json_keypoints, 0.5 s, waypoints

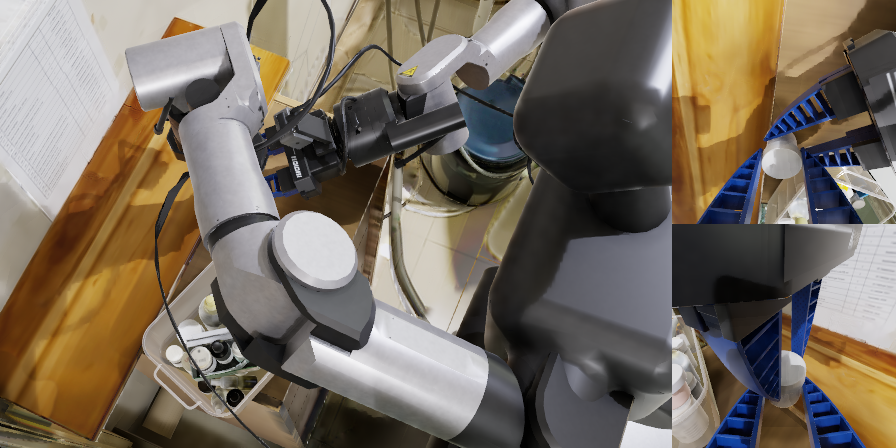R 448 33 61, 74 62 -24, 64 -77 1, 32. L 451 36 89, -1 0 -100, -98 -18 1, 37. Camera 146 366 1112, 13 -30 -95, -91 -41 0
{"right": {"points": [358.8, -41.4, 89.5, 431.4, 53.3, 60.5, 464.9, 13.4, 60.8]}, "left": {"points": [451.8, 36.0, 208.8, 422.7, 30.8, 89.0, 479.1, 41.4, 88.6]}}

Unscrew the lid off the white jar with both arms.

{"right": {"points": [358.7, -41.3, 89.6, 441.7, 41.0, 60.6, 454.6, 25.6, 60.7]}, "left": {"points": [450.7, 35.7, 209.5, 446.2, 27.0, 89.5, 455.4, 44.8, 89.6]}}
